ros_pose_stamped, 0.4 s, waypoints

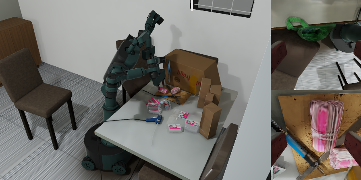R 492 138 76, 24 9 -97, 43 88 19, 64. L 349 308 219, 2 -2 -100, -45 -89 1, 78. Base. Head -8 63. Camera 577 -1673 1271, -14 81 -56, 98 17 0
right_pose: {position: {x: 0.4920, y: 0.1380, z: 0.0761}, orientation: {x: 0.231, y: 0.964, z: 0.074, w: 0.106}}
right_gripper: {position: 0.0643}
left_pose: {position: {x: 0.3488, y: 0.3083, z: 0.2189}, orientation: {x: 0.972, y: -0.233, z: 0.012, w: 0.006}}
left_gripper: {position: 0.0777}
base: {forward: 0.0000, left: 0.0000, turn_left: 0.000}
head: {pan: -0.140, tilt: 1.098}

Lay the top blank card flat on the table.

right_pose: {position: {x: 0.5448, y: -0.0087, z: 0.0814}, orientation: {x: 0.367, y: 0.930, z: 0.010, w: 0.010}}
right_gripper: {position: 0.0651}
left_pose: {position: {x: 0.3486, y: 0.3085, z: 0.2188}, orientation: {x: 0.972, y: -0.233, z: 0.012, w: 0.006}}
left_gripper: {position: 0.0780}
head: {pan: -0.139, tilt: 1.098}
